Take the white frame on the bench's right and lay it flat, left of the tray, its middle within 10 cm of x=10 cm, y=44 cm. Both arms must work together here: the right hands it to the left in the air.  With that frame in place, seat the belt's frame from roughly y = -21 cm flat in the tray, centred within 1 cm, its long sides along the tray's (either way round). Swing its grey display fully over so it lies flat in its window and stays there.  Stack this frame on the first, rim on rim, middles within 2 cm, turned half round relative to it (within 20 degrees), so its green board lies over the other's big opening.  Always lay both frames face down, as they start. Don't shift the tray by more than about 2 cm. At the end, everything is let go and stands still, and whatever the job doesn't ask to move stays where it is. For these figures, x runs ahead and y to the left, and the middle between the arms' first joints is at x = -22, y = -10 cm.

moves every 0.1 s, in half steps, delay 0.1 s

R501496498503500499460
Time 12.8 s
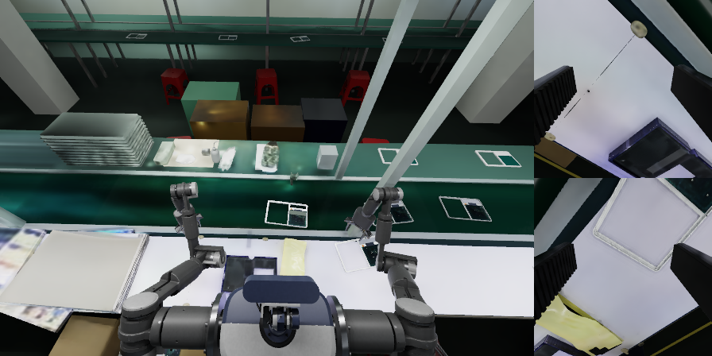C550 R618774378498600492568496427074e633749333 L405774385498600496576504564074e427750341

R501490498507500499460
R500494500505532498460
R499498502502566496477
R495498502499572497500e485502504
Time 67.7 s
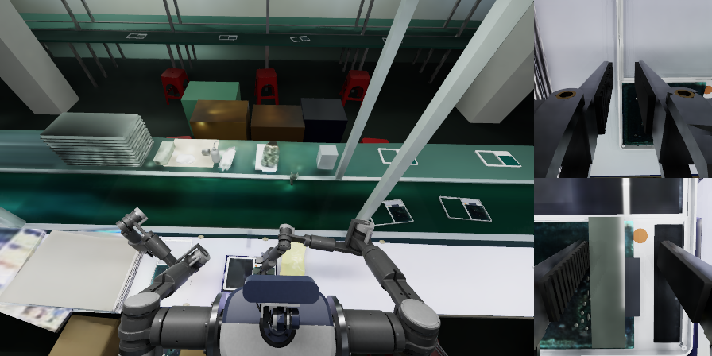C550 R492809347466594502506500600057e602733347 L352799361501600501600499498018e411760331

R501492503
R500490504
R499488506
R501486507
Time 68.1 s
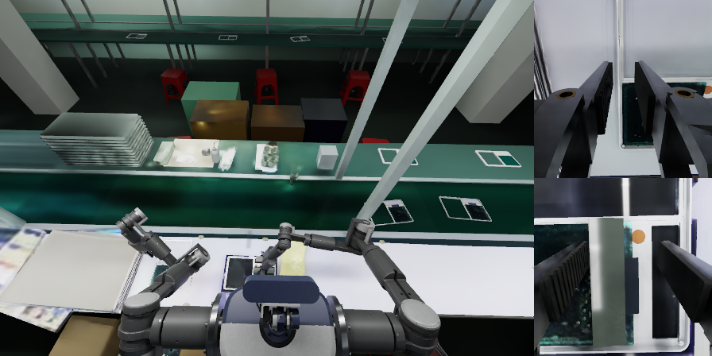C550 R492807348466594502506500600057e602732348 L352799361501600501600499498018e411760331

R500486509
R500488509
R500488509
R499488511
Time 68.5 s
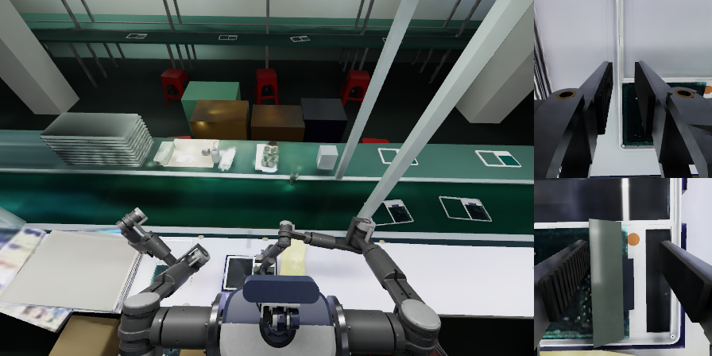C550 R492804349466594502506500600057e602730349 L352799361501600501600499498018e411760331

R499488511
R500492500
R500498491
R499500493
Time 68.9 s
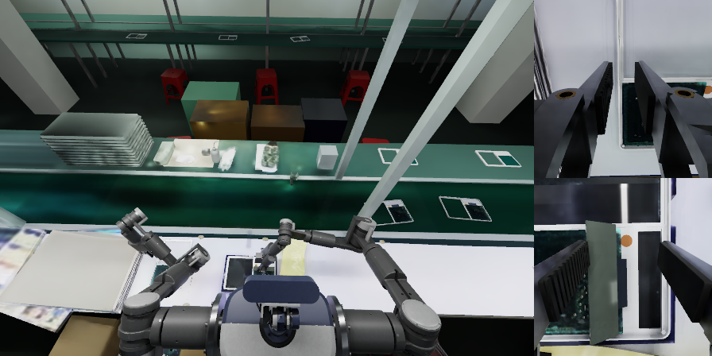C550 R492802350466594502506500600057e602730349 L352799361501600501600499498018e411760331

R500502491
R500504491
R500504491
R499506493
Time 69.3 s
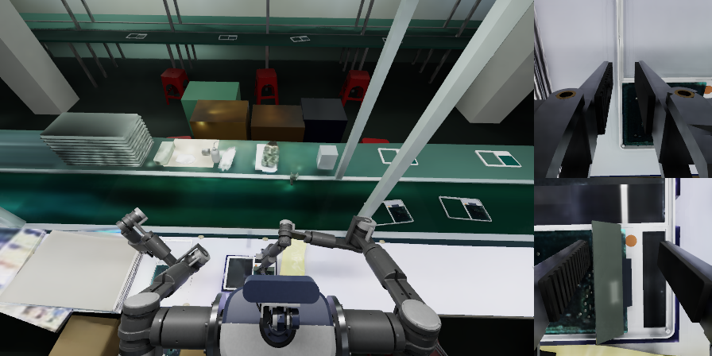C550 R492802349466594503506499600057e602730349 L352799361501600501600499498018e411760331

R499506497
R499506497
R499506497
R499506497
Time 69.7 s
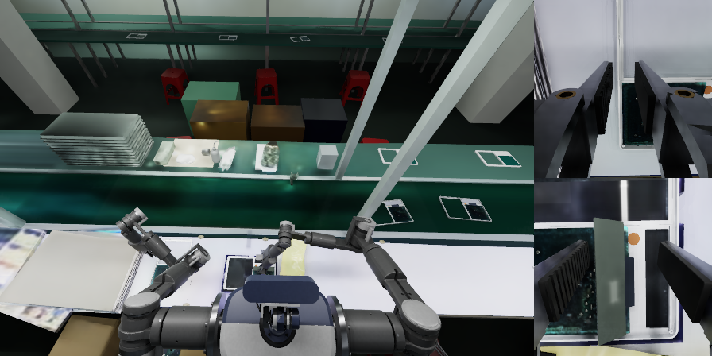C550 R492804348466594503506499600057e602730349 L352799361501600501600499498018e411760331

R501506498
R501504498
R500504500
R500506500
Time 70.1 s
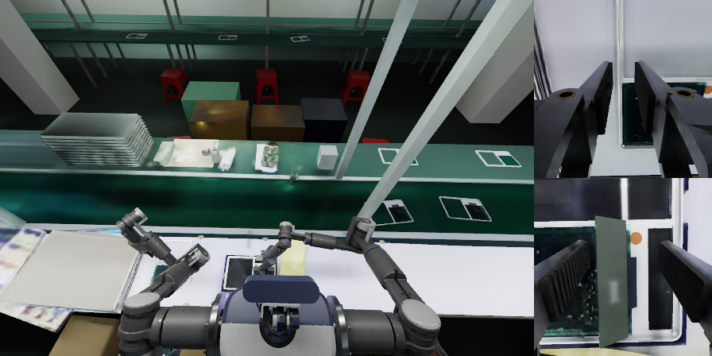C550 R492804348466594503506499600057e602731349 L352799361501600501600499498018e411760331

R500506500
R500506500
R500506500
R501506498
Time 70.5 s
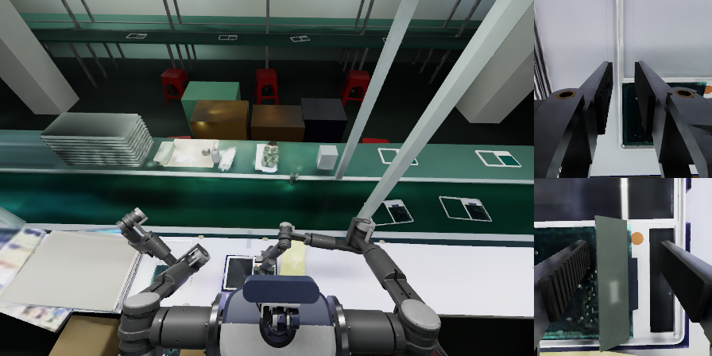C550 R492805348466594503506499600057e602731348 L352799361501600501600499498018e411760331

R500504500
R500504500
R500506500
R500504500
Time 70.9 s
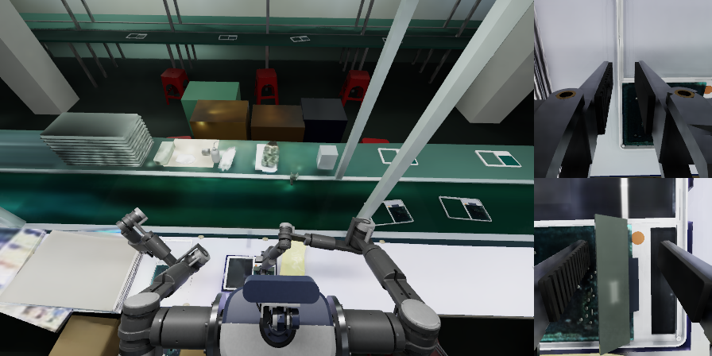C550 R492806348466594503506499600057e602732348 L352799361501600501600499498018e411760331

hold
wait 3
R503504508
R504506515
R502498514
